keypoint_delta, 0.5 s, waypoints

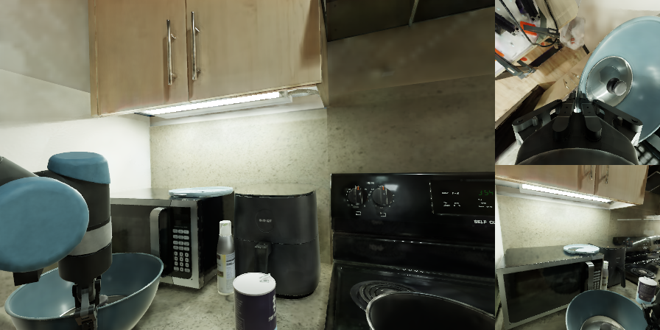R -290 273 430, -13 97 22, -47 -25 85, 6. Camera 326, 0 0 100, 100 3 0

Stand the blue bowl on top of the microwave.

R497475493497499506503502495
